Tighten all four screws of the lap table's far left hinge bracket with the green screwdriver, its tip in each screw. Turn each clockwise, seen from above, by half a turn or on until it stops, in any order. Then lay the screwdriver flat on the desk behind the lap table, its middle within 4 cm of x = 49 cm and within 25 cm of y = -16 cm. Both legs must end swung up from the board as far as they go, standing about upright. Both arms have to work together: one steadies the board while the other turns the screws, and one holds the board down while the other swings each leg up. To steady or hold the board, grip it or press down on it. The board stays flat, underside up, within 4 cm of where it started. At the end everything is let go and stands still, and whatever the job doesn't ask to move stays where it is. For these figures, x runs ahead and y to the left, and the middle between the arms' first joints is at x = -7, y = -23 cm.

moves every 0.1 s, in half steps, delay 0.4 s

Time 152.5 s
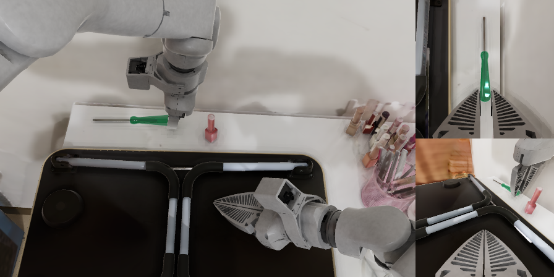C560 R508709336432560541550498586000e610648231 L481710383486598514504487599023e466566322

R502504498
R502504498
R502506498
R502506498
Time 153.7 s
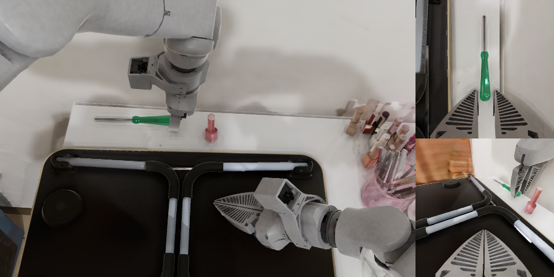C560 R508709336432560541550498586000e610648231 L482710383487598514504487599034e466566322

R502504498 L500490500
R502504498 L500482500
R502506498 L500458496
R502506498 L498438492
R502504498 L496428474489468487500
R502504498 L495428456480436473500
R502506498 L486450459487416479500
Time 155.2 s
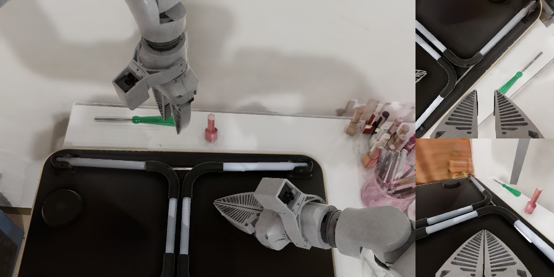C560 R508709336432560541550498586000e610648231 L486693369501600501428500569035e450557321

R502506498 L488498463500404504500
R502504498 L490502465502410502500
R502504498 L492512462502414502500e447494485
R502506498 L489520457502414502500e451506491
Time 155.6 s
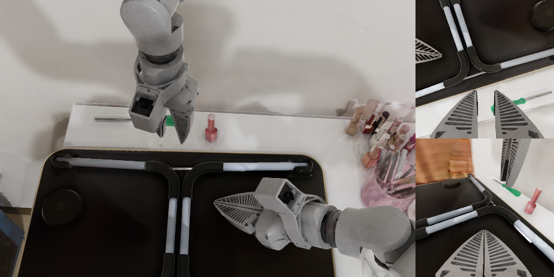C560 R508709336432560541550498586000e610648231 L486694363500600499403500523035e445555320

R502506498 L493542456500430500500
R502504498 L494558462500448500500
R502504498 L499556478500474498500
R502506498 L499550488498492500500
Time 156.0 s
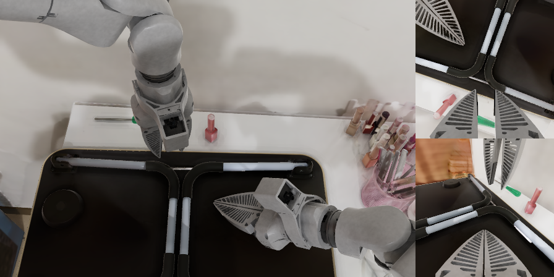C560 R508709336432560541550498586000e610648231 L486695357499600500408499460035e436552317

R502506498 L500534494
R502504498 L500522500
R502504498 L500510502
R502506498 L500506502
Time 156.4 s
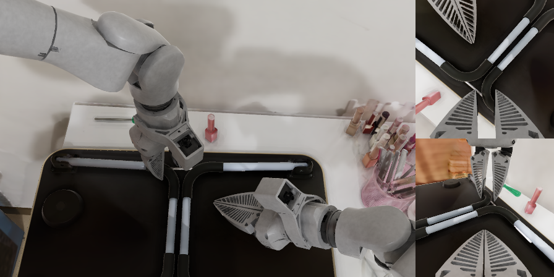C560 R508709336432560541550498586000e610648231 L485704352499600500425499434035e434557318

R502506498
R502504498
R502504498
R502506498 L498500504
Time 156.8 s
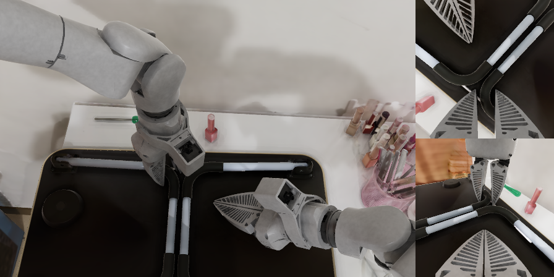C560 R508709336432560541550498586000e610648231 L485708351499600498425498434035e435559320

R502506498
R502504498
R502504498
R502506498
R502506498
R502504498
R502504498
R502506498 L500500500500500500495
R502506498 L500500500500500500495
R502504498 L500500500500500500490
R502504498 L500500500500500500490
R502506498 L500500500500500500490
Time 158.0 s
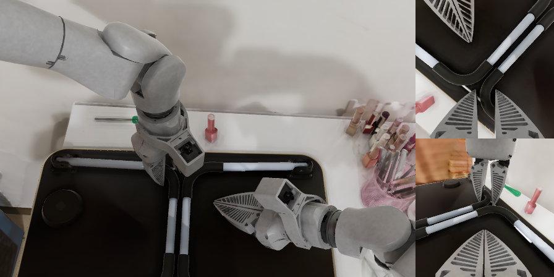C560 R508709336432560541550498586000e610648231 L485708351499600499425499434035e435560320

R502506498 L500500500500500500490
R502504498 L500500500500500500495
R502504498 L500500500500500500495
R502506498 L500492500502500500495
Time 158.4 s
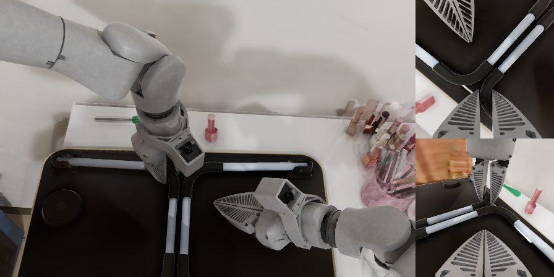C560 R508709336432560541550498586000e610648231 L485708351499600499425499434023e435560320

R502506498 L500484500502500502505
R502504498 L498468500504500506500
R502504498 L496456500505500510500
R502506498 L490438501507502514500
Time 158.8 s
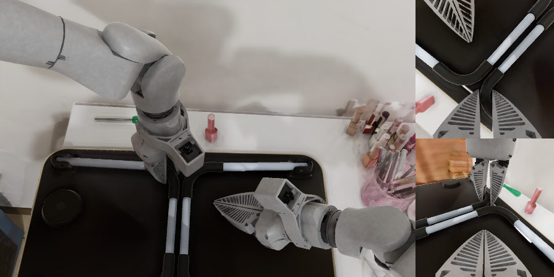C560 R508709336432560541550498586000e610648231 L485708351499600499425499434023e435559320

R502506498 L486428501507504516500
R502504498 L478416501509508518500
R502504498 L472410502509512519500e502440472
R502506498 L458402502509518521500e500434464
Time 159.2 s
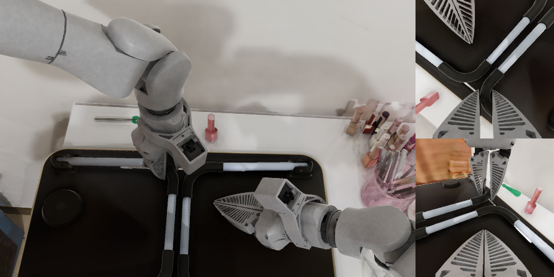C560 R508709336432560541550498586000e610648231 L484702351495600502424498435023e436554318

R502506498 L448400501507524524500
R502504498 L438402502504534528500
R502504498 L430406500502542530500
R502506498 L420416499496554532500
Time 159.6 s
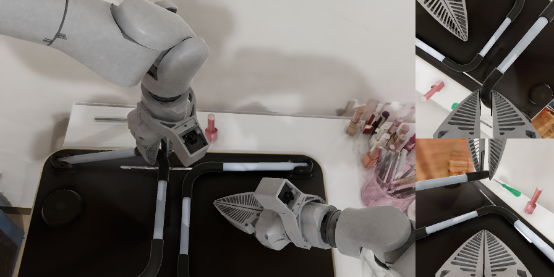C560 R508709336432560541550498586000e610648231 L480687352484598509421492440022e438543313

R502506498 L412424497490562537500e519434443
R502504498 L405438494480568539505e529444450
R502504500 L406444496476572541500
R504506500 L408458495472570540500
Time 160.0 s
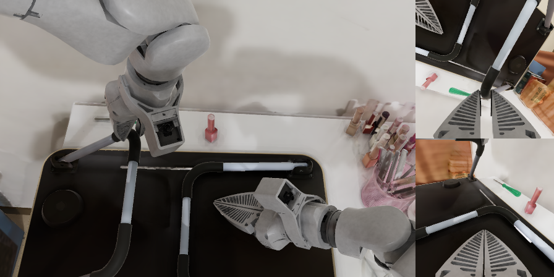C560 R508709336432560541550498586000e610648231 L469669352470594518410479462021e438530305

R504506498 L409468493472566540500e523480481
R502504500 L419480493474554534500e525484487
R502504500 L426482494478544531500
R504506498 L438490496483532525500
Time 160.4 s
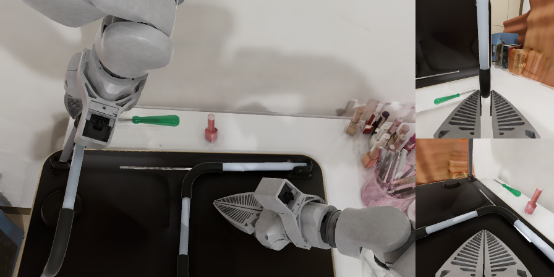C560 R508709336432560541550498587000e610648231 L450658352457586525412453510020e441521296

R504506498 L448494495487522519500
R502504500 L458498496491516515500
R502504500 L466500496493512512500
R504506498 L474502496494508508500
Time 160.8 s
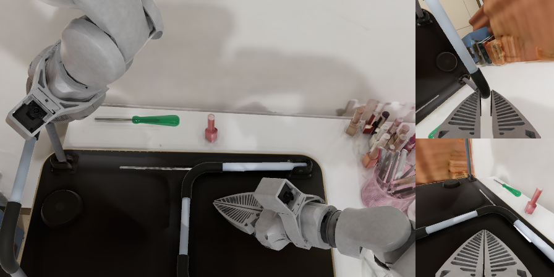C560 R508709336432560541550498587000e610648231 L434654351448580529435440547020e443519295

R504506498 L478502497496506506500
R502504500 L484502497496506506500
R502504500 L488502497496504504500
R504506500 L492502496
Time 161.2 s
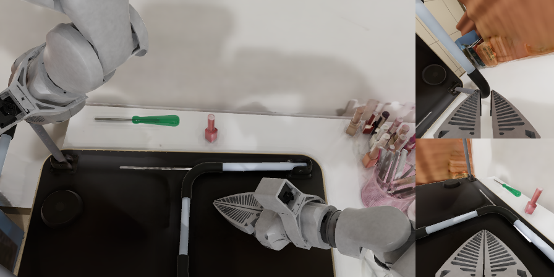C560 R508709336432560541550498587000e610648231 L427653351444577531446438556020e442520295

R504506498 L496502496
R504506498 L496502496
R504504500 L496502496
R502504500 L496502496
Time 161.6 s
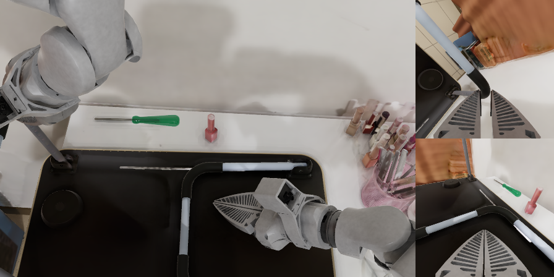C560 R508709336432560541550498587000e610648231 L424653351443576531449437559020e442521296

R502506498 L496502496
R504506498 L496502496
R504504500 L496502496
R504504500 L496502496
R502506498 L496502496
R502506498 L496502496
R504504500 L496502496
R504504500 L496502496
R502506498 L496502496498500502518
R502506498 L496502496498500502518
R504504500 L498500496500500502512
R504504500 L498500498
R504506498
R502506498
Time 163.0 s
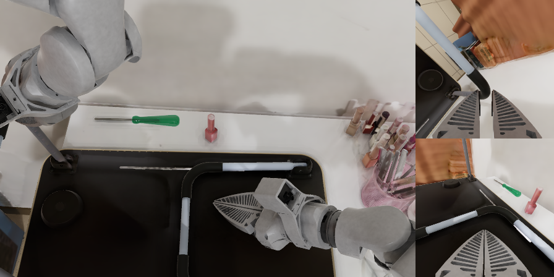C560 R508709336432560541550498587000e610648231 L424653351443576531449438559030e442521296

R502504500
R504504500 L527466484
R504506498 L554430471
R496494502 L579434481510482495509
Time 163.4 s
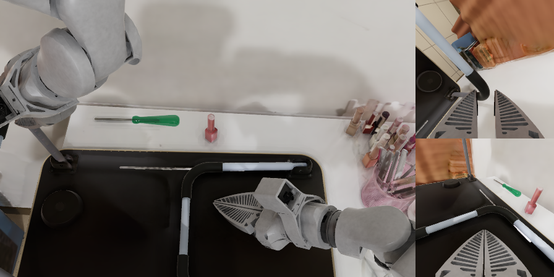C560 R508709336432560541550498587000e610648231 L423653351442575531450437559036e443520295

R488482507 L590460491517462489509
R488448509500496496528 L574494504523450487512
R486412509502490494528 L552516503525446485509e580504491
R485424513505478486527 L524536497525444485511e558508499
R485456517507468480510 L512542495525446485508
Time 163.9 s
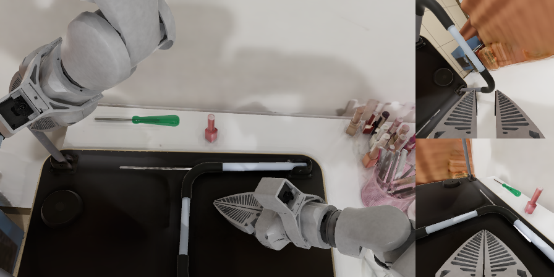C560 R508709336432561541550498586000e610648232 L435645344442577526441438552041e450515290

R492472531511464475507 L499552490523444485510
R494476540512464473500 L493560482521444483507
R494480542512464471500 L491562481521444483510
R491480545512464471500 L491562481521442481508
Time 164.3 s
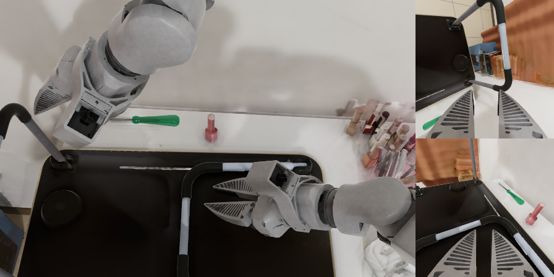C560 R505700335433567533540496591031e611647244 L445649344443580516421441515054e463516289

R489480545510462473500 L489564483523442481510
R486480543510460473500 L489564483523444483507e448518531
R482478543512460473500 L489562481521444483510e436522534
R478478539513460475500 L495566476521442481508
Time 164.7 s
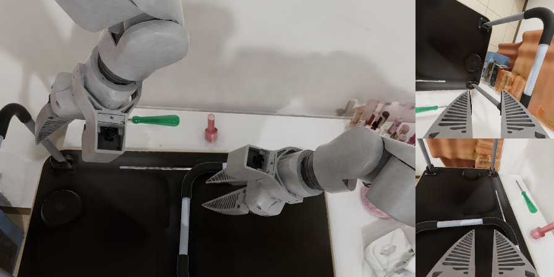C560 R504700338441578519513486598035e611641266 L445661341448585506417452473064e462518292

R478482535511460475500 L491566479521442481510
R478486533510458473500 L487564479521442483507e424534529
R478486531510458473500e443424585 L489562479521442483510e407542527
R478486529510458473500e441418580 L493566476519442481508
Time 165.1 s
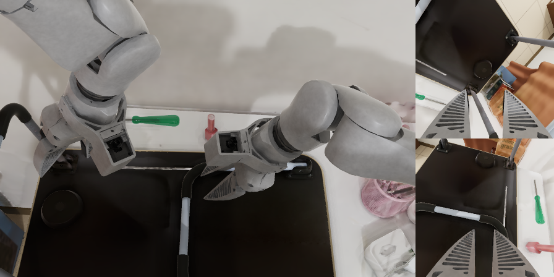C560 R503701343454588508483482597035e605632286 L443673338458591501431469435075e453522298

R478482533510460473500 L485572479517450483509
R476486529508458473500 L479576483517454485506
R477508521507462478500 L471576486510472491500e421572519
R477526517507468480500e432456532 L465574492502490496500e441572519
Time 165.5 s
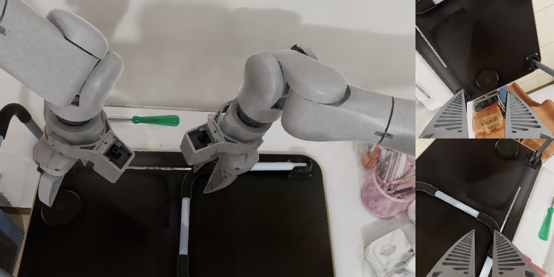C560 R501702347469595502457484589035e596623300 L441683336468595501457486411085e441527302

R482534507503482490500e457466521 L478560497
R481522509504492498500 L488548501
R490518501 L498530504
R492514494 L498520504e480526503
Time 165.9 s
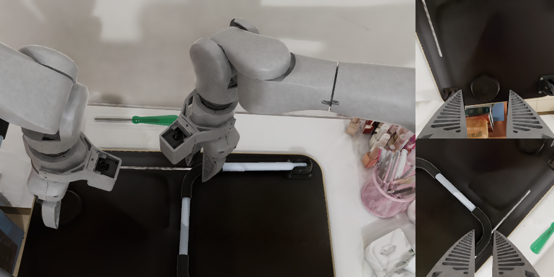C560 R498704352489599501432491572036e581613311 L435699334477597503485499401092e425540307

R496508494498498502481e498480506 L500508506502500500460e480518499
R496504494498498502481e500478508 L500504502500498500460
R500500500500500500491 L500500500500500500460
R500500500500500500494 L500500500500500500460
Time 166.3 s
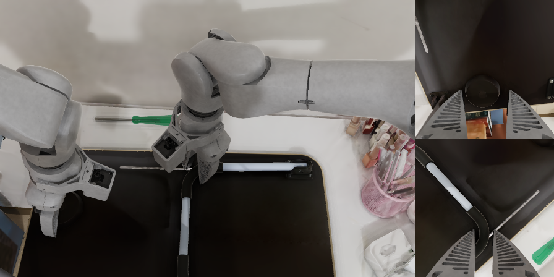C560 R496709354492600503428492569036e576610313 L433706333477597502486499401092e422547310

R500500498500500500494 L500500502500500500460
R500500498500500500494 L500500500500500500460
R500500498500500500504 L500502500
hold
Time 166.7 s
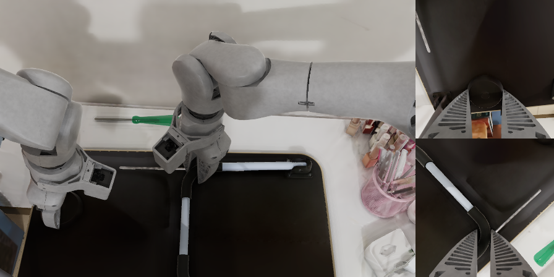C560 R497710353492600502428492569024e576610313 L432707334477597503486500401066e420549310

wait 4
R496492496500498502500
R494484494
R496468494498498508500
R498454494499498512500e537452510
R502438494499498516500e554438507
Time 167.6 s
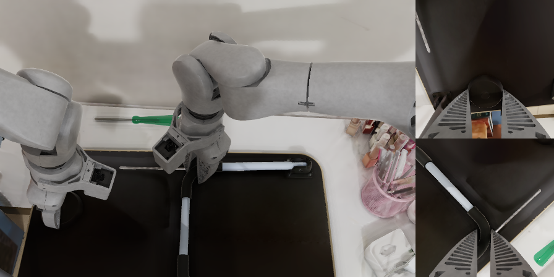C560 R497710353492600503428492569024e577610313 L432707334477597503486500401066e420549310

R506422498501496518500
R518412497501496520500
R524408497499496522500
R538402496499496524500
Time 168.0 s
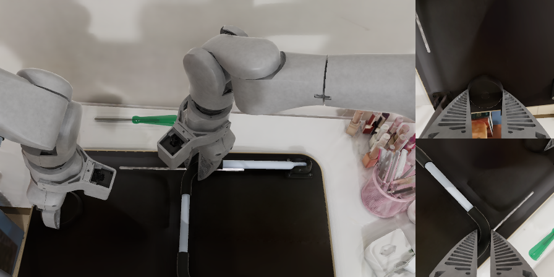C560 R497704353486599503429488569024e582606313 L432707334477597503486500401066e420549310

R550400497502496526500e605456450
R562402496504496528500e608460434
R570404498504496528500
R582416497504496528500
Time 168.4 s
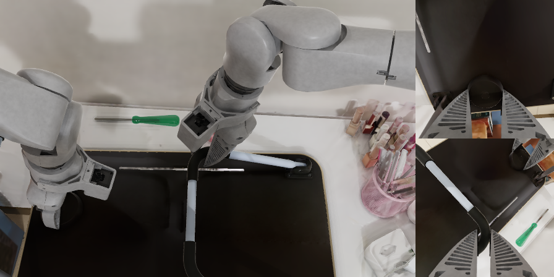C560 R500688353472596503430478568024e597598309 L432707334477597503486500401066e420549310

R586426497504496528500
R590438499504494526500
R592448499504494526500
R590460499505494524500
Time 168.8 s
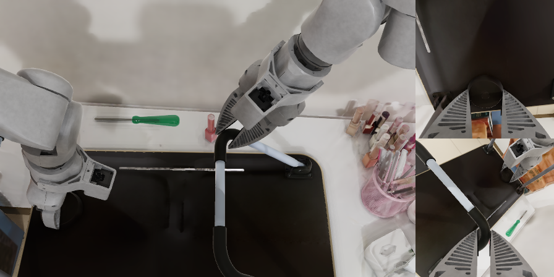C560 R510672353457590504433465566024e615593299 L432707334477597503486500401066e420549310

R590468499505496522500
R582478499505496520500
R574486500505496518500
R560492498505496516500
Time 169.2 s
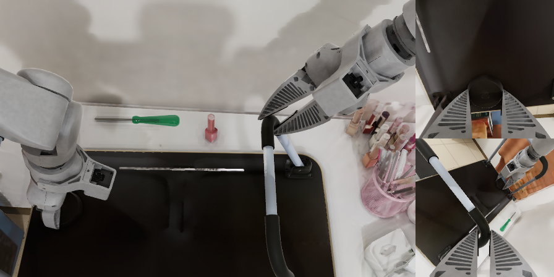C560 R529658353440580505438450561023e629593281 L432707334477597503486500401066e420549310

R550496499505496514500
R538498500505496510500
R530498500502496508500
R522498501502498506500
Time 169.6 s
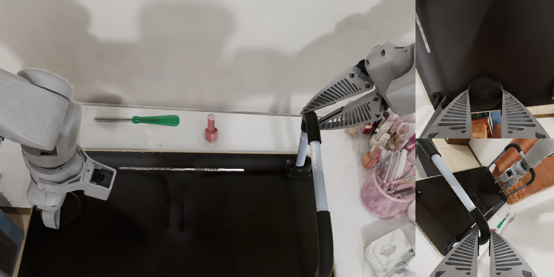C560 R544654352430571505444440557022e632595272 L432707334477597503486500401066e420549310

R516498501
R510498499502498504500
R510498499
R508500502
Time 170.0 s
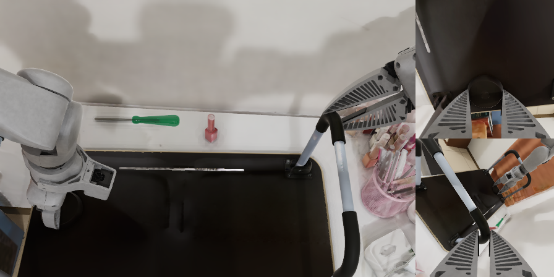C560 R552654352426567505446436554022e633597271 L432707334477597503486499401066e420549310

R504500502
L496506502
L496506502
L496504500
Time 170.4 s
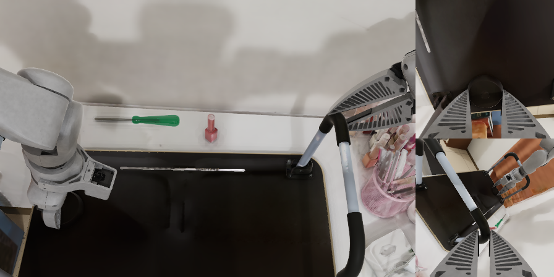C560 R553654352424565505447434553022e633598271 L433707334477597503486500401066e420549310

L496502500
L496502502
L496502502
L496502502
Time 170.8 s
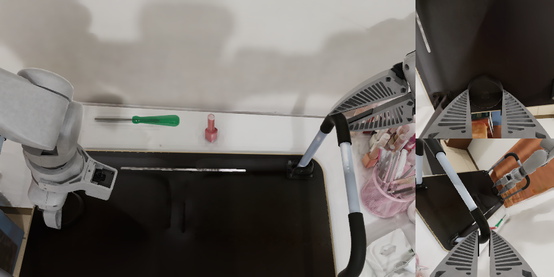C560 R554654352424565505447434553022e633598271 L433707334478597503486500401065e420549310

L496502502
L496502502
L496502500
L496502500
L496502502
R502498502500500500521 L496502502500500500527
R502498502500500500521 L496500502500500500527
R500496502502500500514 L496500500500500500525
R498496502 L502500506502500500505
R508488500 L506482504
R518480499 L508464502
R522474501 L510458499e481480477
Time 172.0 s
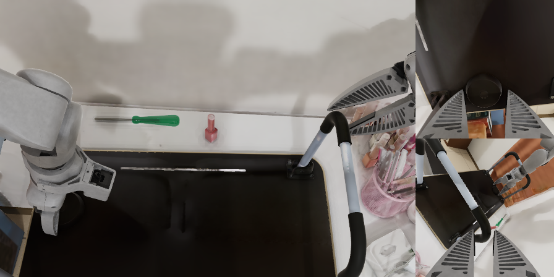C560 R554654352424565505447434553039e633598271 L432708333477597502486499401086e420549310

R520476501 L510462499e479486479
R516480501 L506470500
R508488502 L504480502
R506490502 L504484504
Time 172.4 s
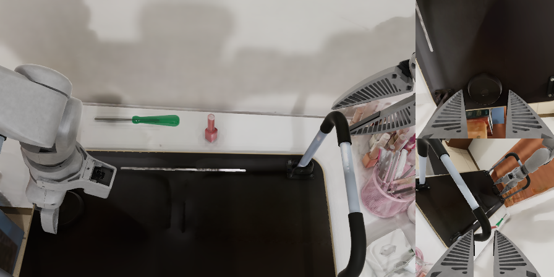C560 R556653352425566505446434553041e633597270 L433704334477597503486500401090e420547308

R508490500 L504484500
R508490500e502482502 L504484500
R506490500e502482502 L504484500e485500491
R505474510 L504484498e483502491
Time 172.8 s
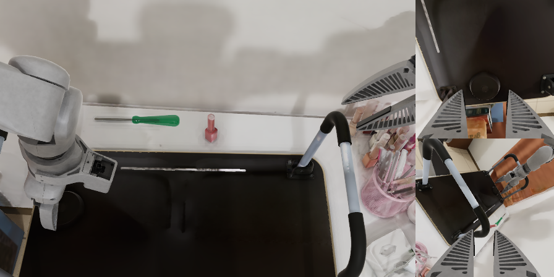C560 R559650352425566506447434553041e633596270 L434699333477597503486500401090e417545305

R504480506 L504486498
R506488502 L504488498
R502492500 L502490502
R500496500 L502496500
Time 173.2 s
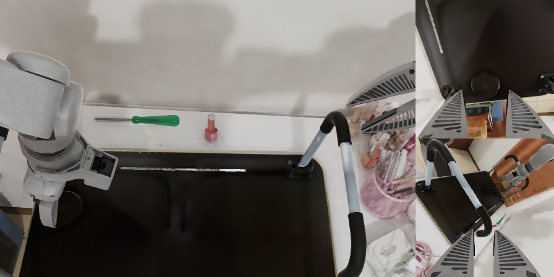C560 R561649351425566505447435553041e633594270 L435696334477597503486500401090e416543304

R498496500
R498496500
R498496500
hold
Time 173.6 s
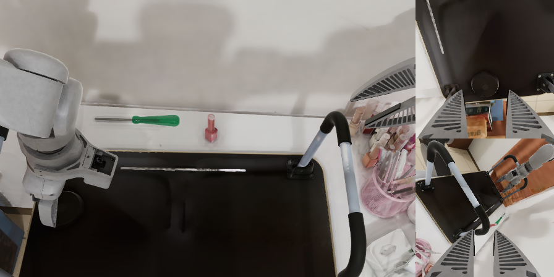C560 R562648352425566506447434553041e633594270 L435695333477597503486500401090e415543303

hold
hold
hold
hold
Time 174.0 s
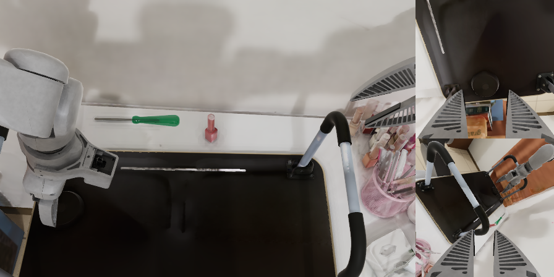C560 R562648352425565506447434553041e633594270 L436695333477597503486500401090e415543303

hold
hold
hold
hold
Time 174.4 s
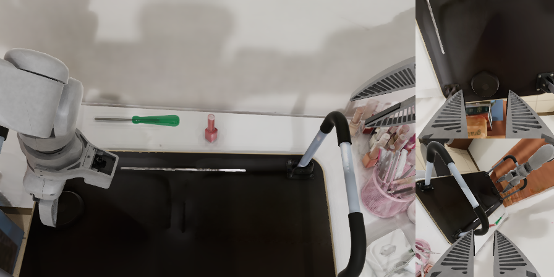C560 R561647352424565506447434553041e633594270 L436694333477597503486500401090e415543303

hold
hold
hold
hold
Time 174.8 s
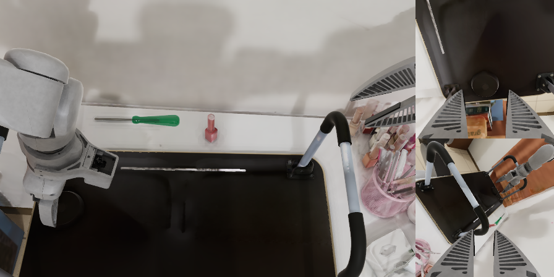C560 R561647352424565506447434553041e633594270 L436694333477597503486500401090e415543303

done
